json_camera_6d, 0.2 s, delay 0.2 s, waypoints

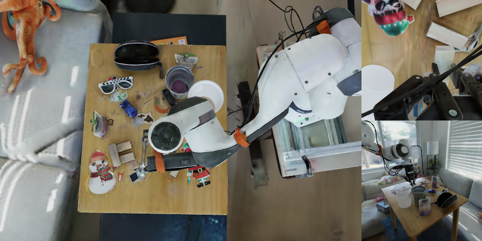R -50 36 1165, -5 0 100, -99 9 -5, 24. Camera 1235, 0 -20 -98
{"arm": {"position": [-0.050, 0.036, 1.165], "rotation": [0.091, 0.996, 0.007, -0.995, 0.091, -0.045], "gripper": 0.024}}

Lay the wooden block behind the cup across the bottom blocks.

{"arm": {"position": [-0.100, 0.050, 1.151], "rotation": [0.087, 0.995, 0.041, -0.996, 0.088, -0.020], "gripper": 0.000}}
